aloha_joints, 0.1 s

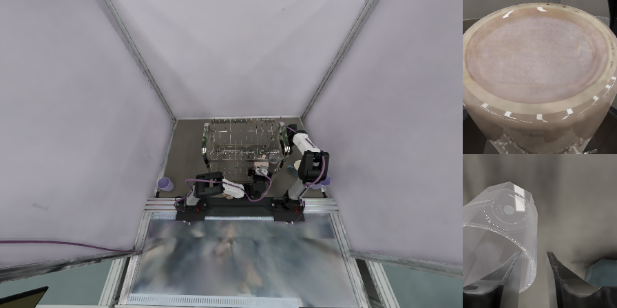R joints -3 99 74 -53 -6 -3, 325 -305 82, 18 10 -98, 1 -99 -10, 23. L joints -84 118 62 48 -69 -9, 204 -140 130, 97 -25 -6, -25 -97 4, 84. Camera -165 14 960, 50 3 -87, 1 -100 -3
[-1.464, 2.051, 1.074, 0.841, -1.212, -0.160, 0.91, -0.054, 1.734, 1.294, -0.932, -0.099, -0.045, 0.25]

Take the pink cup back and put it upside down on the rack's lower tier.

[-1.465, 2.102, 1.042, 0.854, -1.205, -0.159, 0.52, -0.050, 1.762, 1.290, -0.924, -0.097, -0.041, 0.20]
